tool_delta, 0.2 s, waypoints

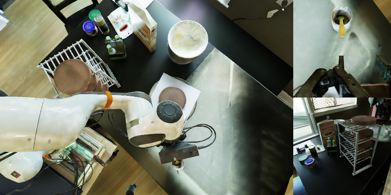R 82 689 -144, 11 89 -44, -97 0 -25, 57. Camera 968, -4 99 11, 100 4 0

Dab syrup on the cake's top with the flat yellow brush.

R523475564501500498501
